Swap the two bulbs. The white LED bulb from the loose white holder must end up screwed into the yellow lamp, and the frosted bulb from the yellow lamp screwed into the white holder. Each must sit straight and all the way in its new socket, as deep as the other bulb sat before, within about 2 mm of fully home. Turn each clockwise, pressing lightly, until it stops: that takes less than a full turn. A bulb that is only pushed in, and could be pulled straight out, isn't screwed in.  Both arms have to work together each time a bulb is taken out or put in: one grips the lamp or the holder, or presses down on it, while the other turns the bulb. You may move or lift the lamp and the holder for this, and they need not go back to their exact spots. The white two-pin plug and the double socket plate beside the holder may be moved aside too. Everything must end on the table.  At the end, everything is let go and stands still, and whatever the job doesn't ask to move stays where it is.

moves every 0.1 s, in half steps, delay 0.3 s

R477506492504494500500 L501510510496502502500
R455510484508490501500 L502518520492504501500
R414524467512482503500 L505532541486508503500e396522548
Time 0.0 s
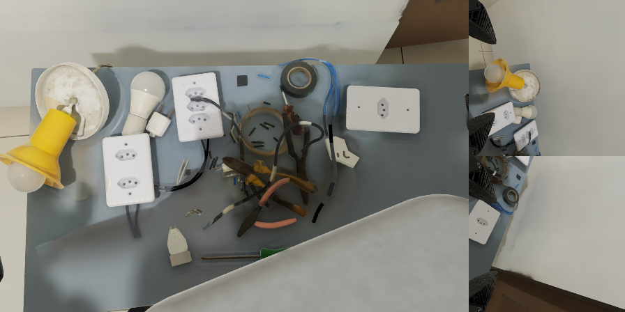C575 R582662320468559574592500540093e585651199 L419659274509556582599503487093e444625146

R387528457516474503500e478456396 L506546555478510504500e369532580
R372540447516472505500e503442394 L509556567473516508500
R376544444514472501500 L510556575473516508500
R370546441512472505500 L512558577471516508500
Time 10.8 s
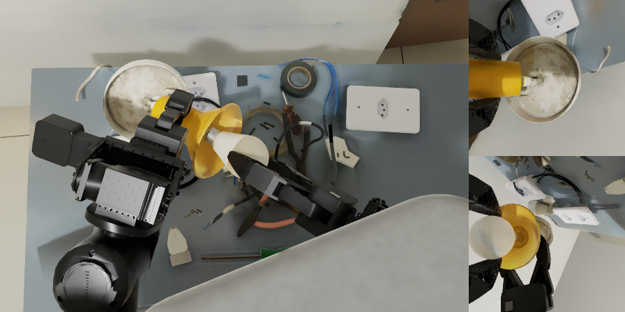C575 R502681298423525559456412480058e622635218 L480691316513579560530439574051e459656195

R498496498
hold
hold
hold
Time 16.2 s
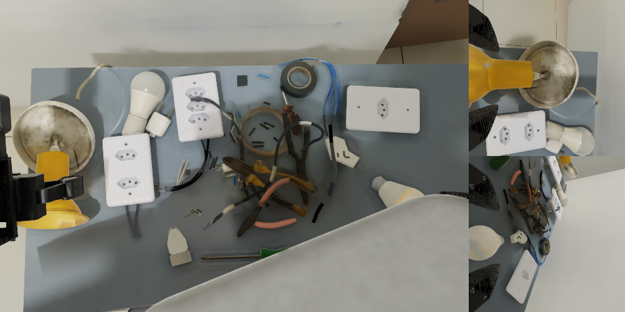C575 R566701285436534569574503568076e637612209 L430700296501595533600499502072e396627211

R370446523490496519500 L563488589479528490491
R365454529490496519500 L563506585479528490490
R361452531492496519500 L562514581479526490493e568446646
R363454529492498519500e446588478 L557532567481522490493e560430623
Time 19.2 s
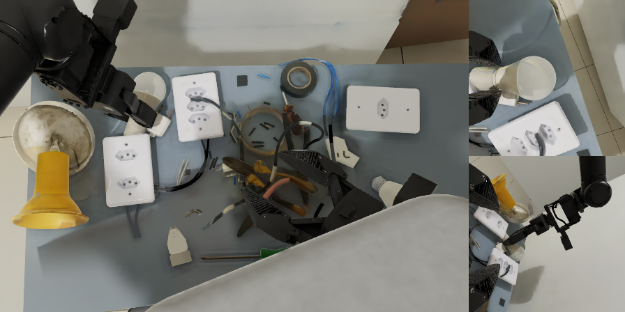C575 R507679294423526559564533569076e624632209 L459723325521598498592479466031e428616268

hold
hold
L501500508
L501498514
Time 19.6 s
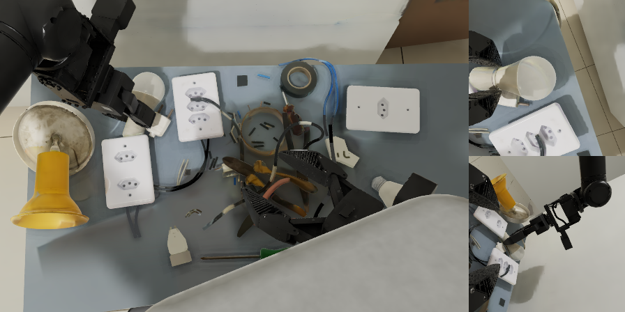C575 R507679294423526559564533569076e624632209 L459724325521598498592479466031e429616268

L502480524
L502462528
L502424524502502500490
L503398514504504500490
L516402505514522501490
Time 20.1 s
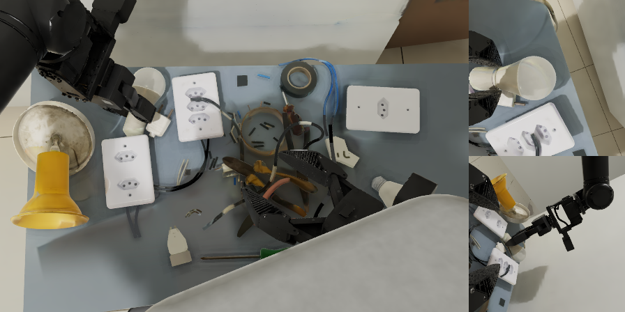C575 R507679294423526559564533569076e624632209 L459721328522598497592479466031e430614270

L527420494524542502490
L536438477530556502490
L534450475534560505490e427466466
L536456471534562505490e434460469
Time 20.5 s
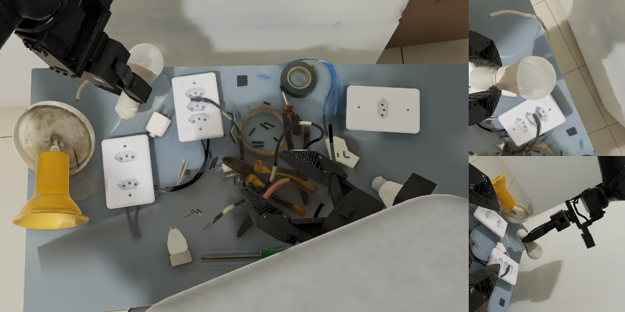C575 R507679294423526559564533569076e624632209 L460705330520598501588483456031e423608269

L533458469534562507490
L533470467534562507490
L537480467534562507490
L535492463532562507490
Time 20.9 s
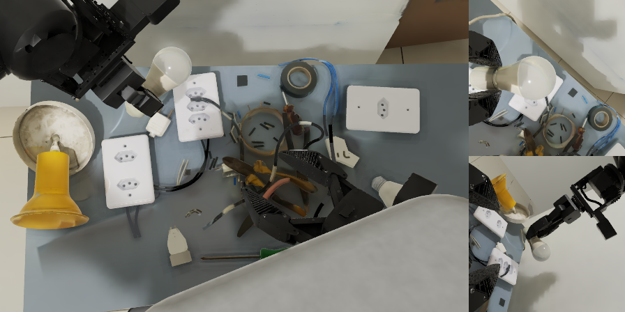C575 R507679294423526559564533569076e624632209 L467695326520597517562500422031e409603262

L535494461532562507490
L533498461529562508490
L533498461529560508490
L531498462530560506490e473494466
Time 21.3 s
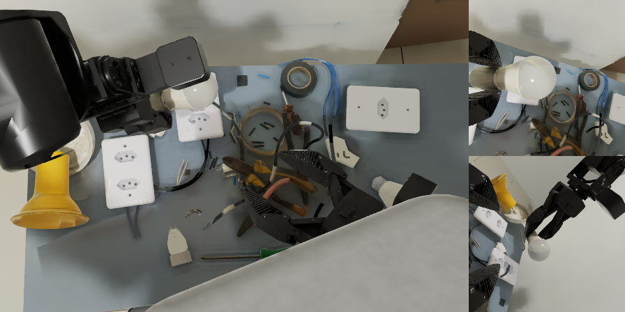C575 R507679294423526559564533569076e624632209 L475690321526591531522525406031e401598256

L529498462530560506490e473498466
L521502468524546504490
L516504475518534503490
L507502491508516503490
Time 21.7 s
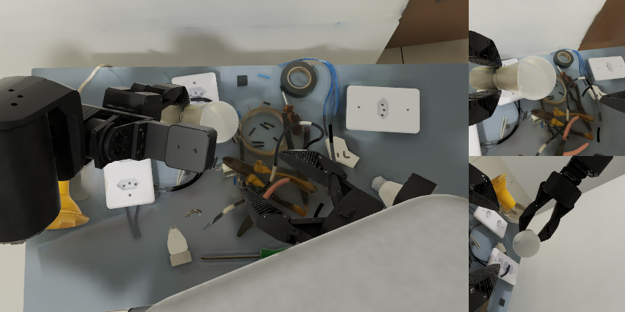C575 R507679294423526559564533569076e624632209 L482688316538584538479548415031e396595251

hold
hold
hold
hold
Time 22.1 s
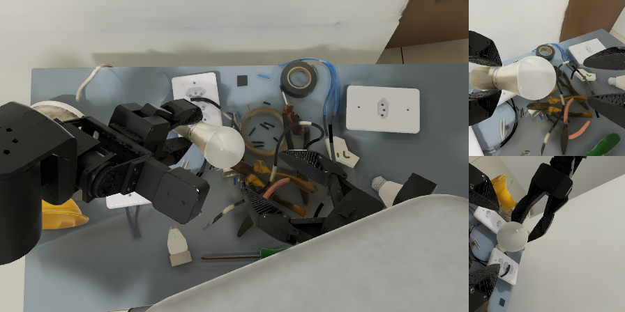C575 R507679294423526559564533569076e623632210 L486689311544581538462555426031e394594248

R485504511
R472510524
R453514538500498500500
R442518545
R450512542
R461510531500498500500
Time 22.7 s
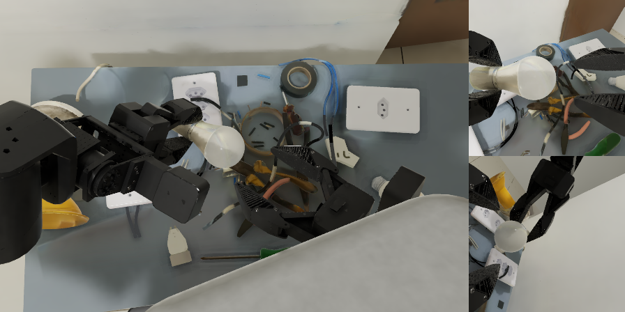C575 R503681297423527558564533569076e621635211 L485689312544581538462555426031e394594248

R474508518
R481502512
R492502505500500500460
R496502502500500500460
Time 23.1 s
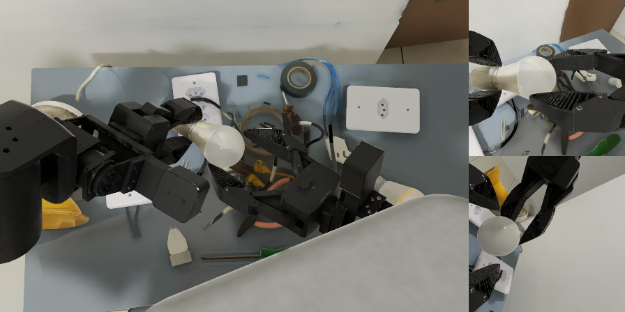C575 R495684304423527557563533570076e613643216 L485689312544581538462555426031e394594248

R500502500500500500460
R500500500500500500460
R500500500500500500460
R500500500500500500460
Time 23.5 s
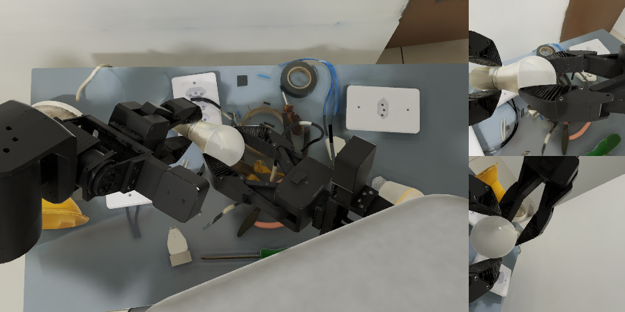C575 R493684305422527557563533570058e611644217 L485689312543582538462555426031e394594248

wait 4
R500500500513496491490
R500500500524492482490
R500500500541486469490
R500500500556482458490
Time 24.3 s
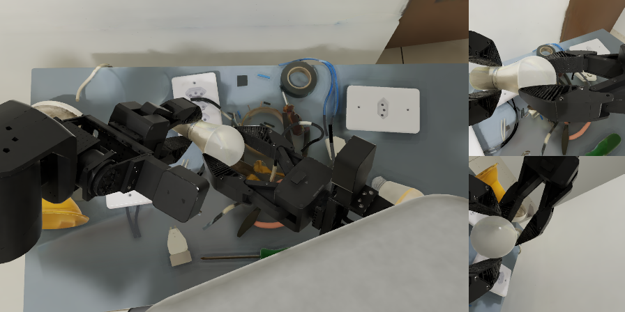C575 R493684305422527557563529572058e611644218 L485689312543582538462555426031e394594248

R500500500564478451490
R500500500571474448490
R500500498571474448490
R502500498568476449490e512488525
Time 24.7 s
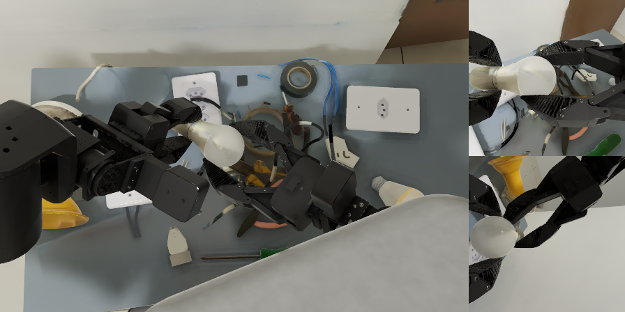C575 R493684305423527557557491581058e614642222 L485689312543582538462555426031e394594248

R502498498566476451490e510490521
R502500498566476451490
R502500496568476449490
R504500496568476449490
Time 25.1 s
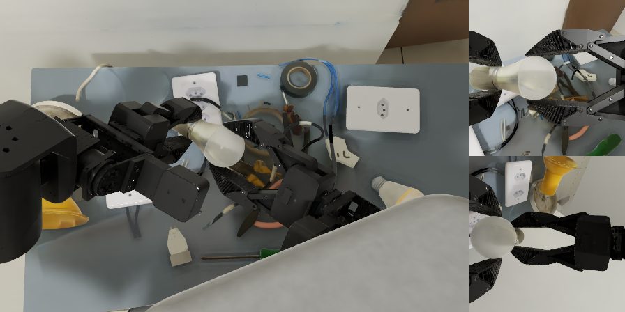C575 R493684305422527557528434569058e617639229 L485689312543581538462555426031e394594248

R504500496566476451490
R502500496566476451490
R502500498558480457490
R502500498547484464490
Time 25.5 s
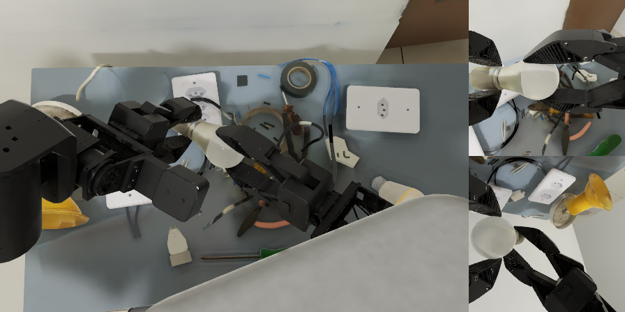C575 R494684304422527557484404523058e619637234 L485689312543581538462555426031e394594248

R511496491526492482490
R519494484506498497490
R538488471
R552482458
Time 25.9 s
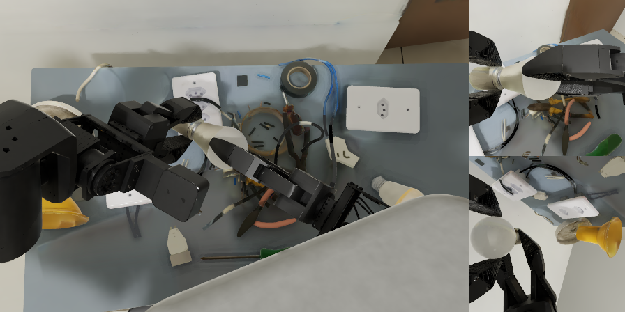C575 R495683303423527557460409488058e621634236 L485689312543581538462555426031e394594248

R534490471
R509496487
R498496496
hold
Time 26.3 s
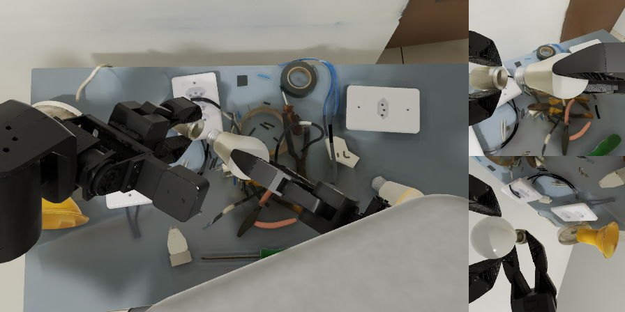C575 R503681298423527558459409488058e626629234 L485689312543581538462555426031e394594248

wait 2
R506496495 L483502483498494504490
R513494489 L469504463493488507490
R524492478 L443508431485476515490
R533490471502502500490 L425510412480468518490
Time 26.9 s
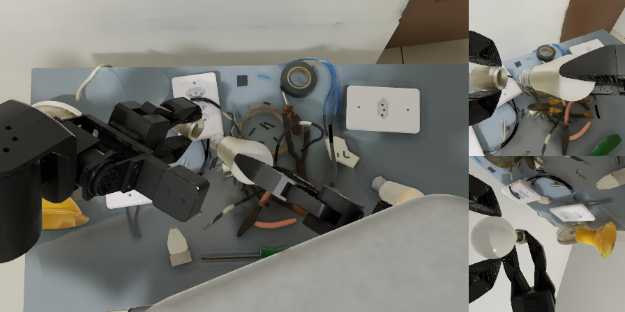C575 R503681298423527557460409488058e628627233 L484689311542582539463555425031e393594247

R537490467 L422510397478466520490
R535492465 L420512395478464520490
R528492474 L424520397478466520490e496534476
R520494482 L426528402480466520490e500546476
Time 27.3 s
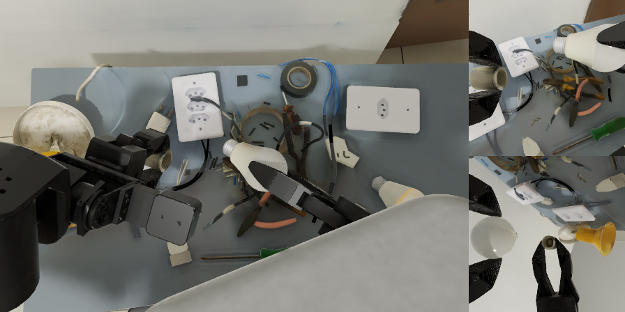C575 R509678293423526559460409487058e631623232 L469691295522591535474540412031e391595242

R509496491 L428548404480466518490
R502500494 L433560410481468516490
L435570416481470516490
L438574423483472515490
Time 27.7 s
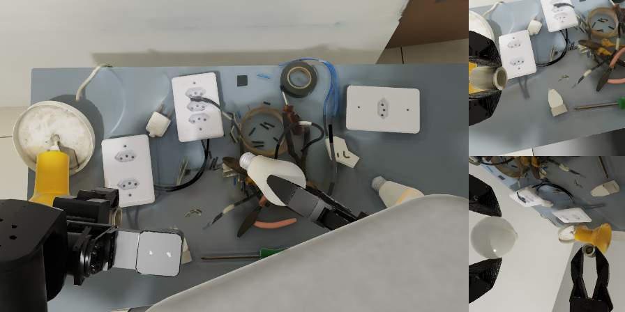C575 R513677290423526559460409488058e634619230 L454696277503597526491526404031e390600238

L454578452491480513490
L471582482495488510490e521530514
L491572493498496504490e517524515
L490560495
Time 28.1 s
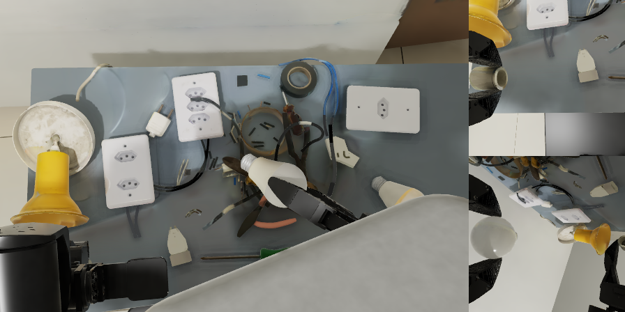C575 R513677289423526558460409488058e634618230 L442710261489599513507513401031e391609234

L494538498
L496522498
L498508500500498500526
L498504502500500500526
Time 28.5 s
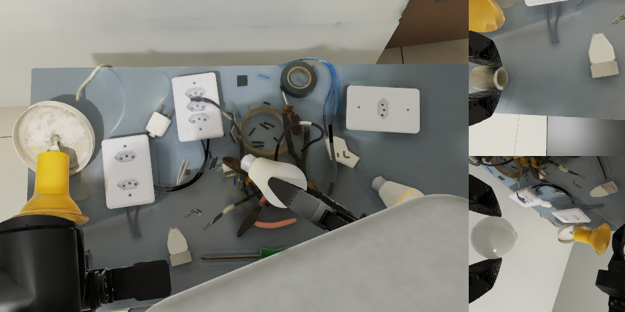C575 R513677289423526558460409488058e634618230 L440723259487598511510512401031e394613236

L498502502500500500523e501496508
L496500502500500502511
L496500504
L496500504
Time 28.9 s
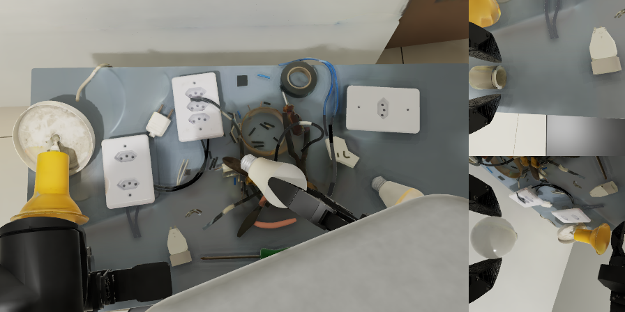C575 R513677289423526558460409488058e634618230 L440725259487599510510512401049e395614237

hold
hold
hold
hold
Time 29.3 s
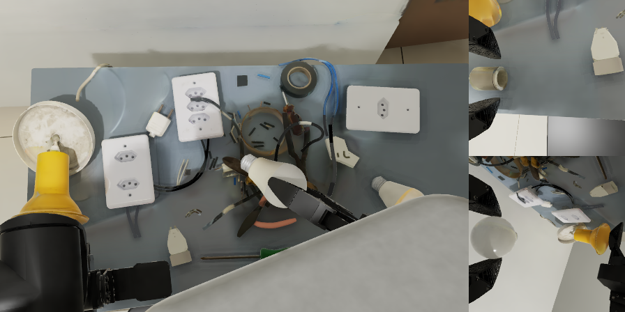C575 R513677289423526558460409488058e634618230 L440725259486598510510512401056e395614237

hold
hold
L500478500
L500456500
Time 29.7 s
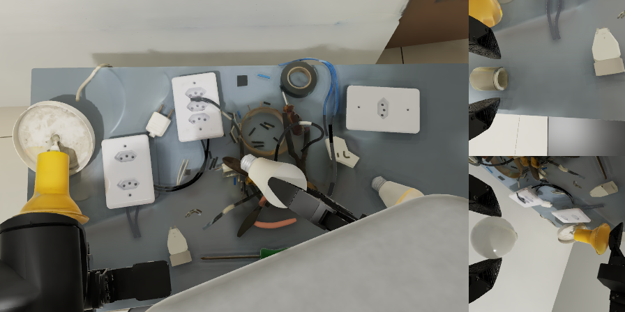C575 R513677289423526558460409488058e634618230 L440725259486598511510512401056e394613237

L501418508502494496500
L501394512504488494500
L493394536511470491508
L485408557517454485508
L477432566519442484510
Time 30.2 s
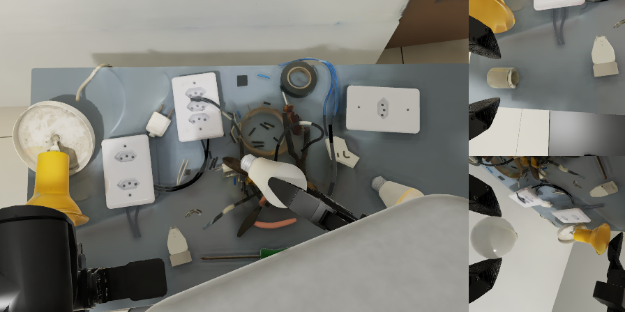C575 R513677289423526558460409488058e634618230 L439711257487599508515510402056e391609234

L473450562517436483507
L471474558516436481509
L467490558516436481506
L468498550513436483509
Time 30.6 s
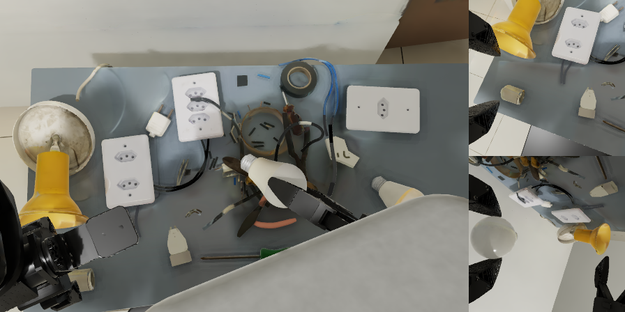C575 R513677289423526558460409488058e634618230 L438698266494599515545516412065e386602228

L470500548513436483506
L470502546513438483509
L470502546513438483506
L470500544513438483508
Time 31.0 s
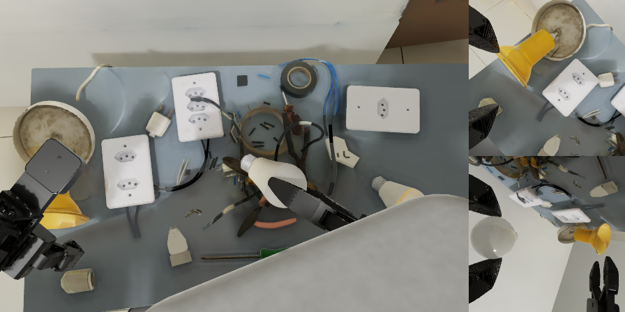C575 R513677289423526558460409488058e634618230 L434695278499597524581515444073e383597219

L472500542513440483505
L478502528509456487500
L485504517505468490500
L491502507502484496500
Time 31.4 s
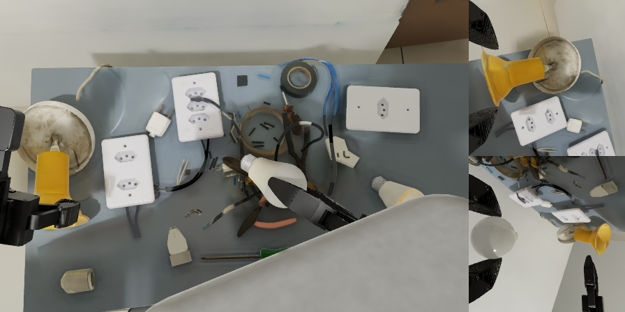C575 R513677289423526558460409488058e634618230 L429694290499594535600504492083e382594214

L496502500
hold
hold
hold
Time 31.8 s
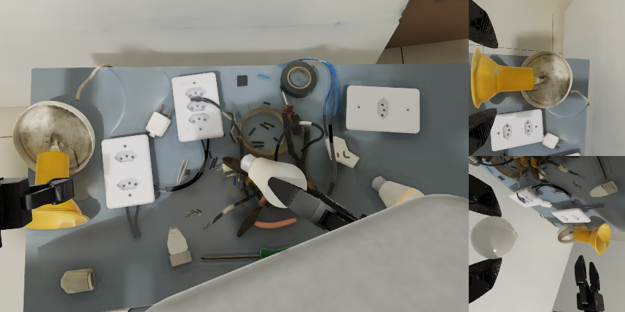C575 R513677289423526558460409488058e634618230 L427695292498593537600500506083e381593212

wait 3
L501520508500500500495
L501542516500500500495
L502574528500500498494
L501594536
L502584528
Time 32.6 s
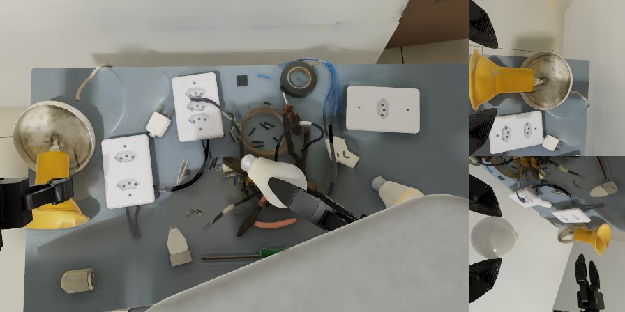C575 R513677289423526558460409488058e634618230 L426697293497593538600501506082e382595213

L500564520
L499538514
L499524508
L500510504500500500460
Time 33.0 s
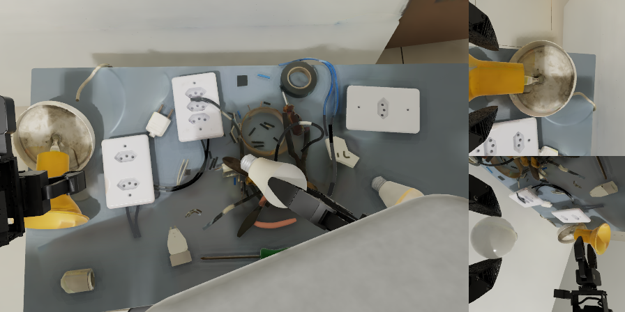C575 R513677289423526558460409488058e634618230 L427712299498593538600500505078e385604220

L500504502500500500460
L500502502500500500460
L500502502500500500460
L500500502500500500460
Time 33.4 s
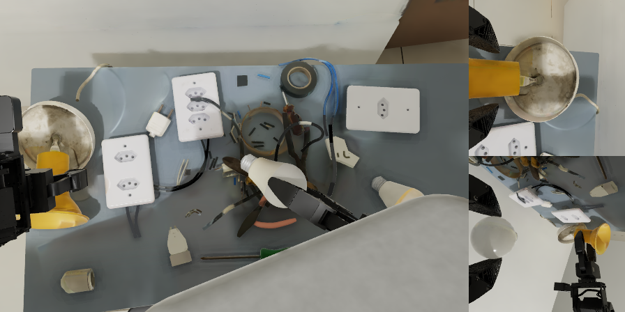C575 R513677289423526558460409488058e634618230 L426716301498593538600500505053e386607222

L500500502500500500460
L500500502500500500460
hold
hold
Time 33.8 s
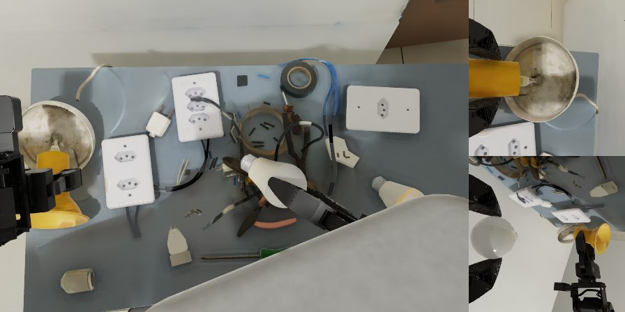C575 R513677289423526558460409488058e634618230 L426716301498593538600500505051e386607222

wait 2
L500480500
L500460500
L507420507502496498490
L515392515504494494490
L546396526507480483490
L570414532510464475490
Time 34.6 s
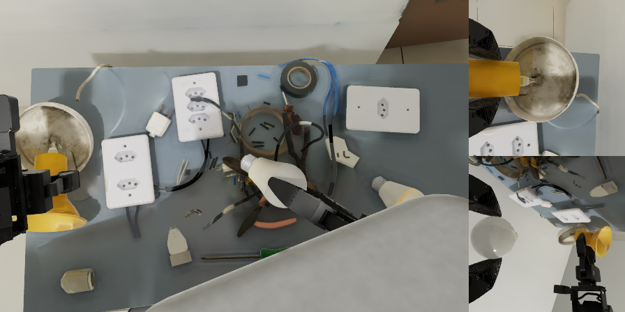C575 R513677289423526558460409488058e634618230 L426712299498593536600500506051e385605221

L594438530511456467490
L602452526509454463490
L608474525507454460490e521560508
L610486525509452461490e533582511
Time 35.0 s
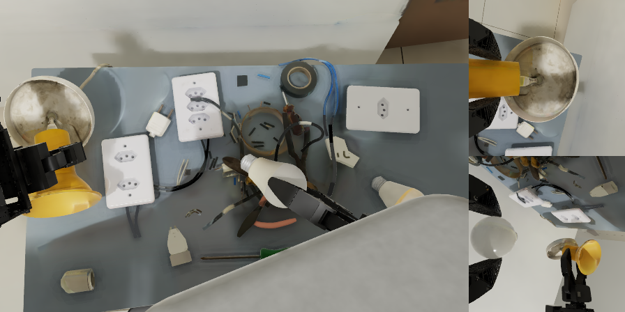C575 R513677289423526558460409488058e634618230 L436694304502591541596486526051e384601219

L612498523509450461490
L612502523509452461490
L612502523507454460490
L609504521507454460490
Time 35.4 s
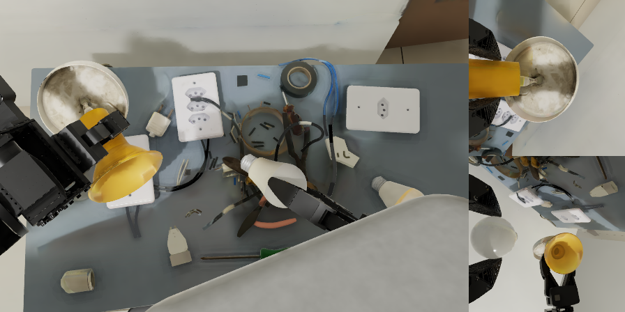C575 R513677289423526558460409488058e634618230 L457690311510586550570458558051e391615222

L587502515506466470490e580590501
L561504509504478480490e565566493
L527500508501488488490
L509496507502494496490
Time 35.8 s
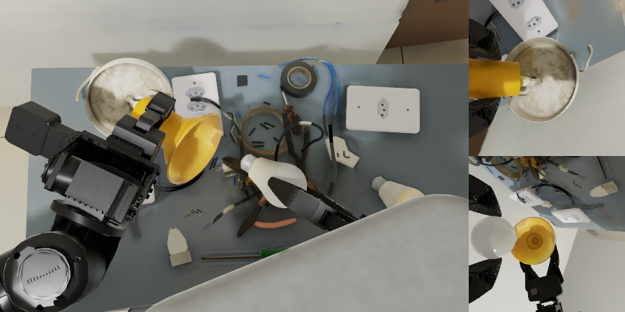C575 R513677289423526558460409488058e634618230 L475691315513581558540442571051e402631225

L500492506
L502494502
L500496502
L500494504
